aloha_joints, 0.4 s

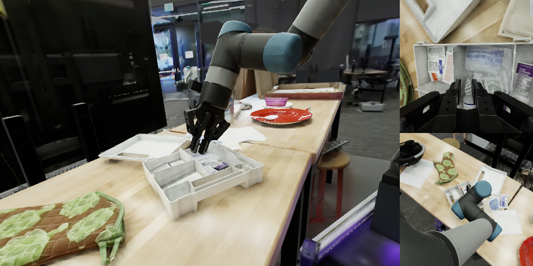R joints -166 -81 135 -153 -66 20, 361 333 71, 4 43 -90, -6 -90 -43, 18. Camera -61 574 266, 82 -48 -31, -53 -84 -9
[-2.895, -1.419, 2.355, -2.668, -1.152, 0.349, 0.21]

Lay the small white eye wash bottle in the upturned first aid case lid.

[-2.896, -1.371, 2.365, -2.724, -1.152, 0.350, 0.21]
